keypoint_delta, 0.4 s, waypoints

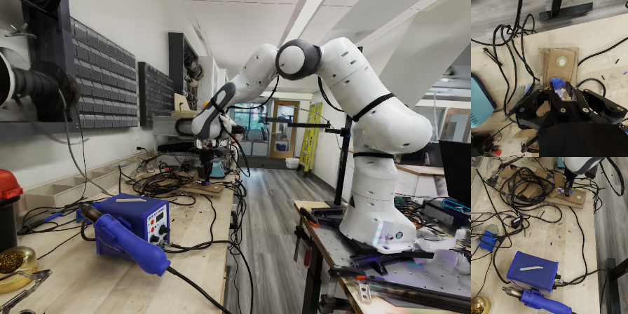R -132 300 881, 0 100 -1, -23 -1 -97, 37. Camera 361, 1 19 98, 100 -5 0

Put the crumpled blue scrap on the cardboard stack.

R500500500505500513497501489
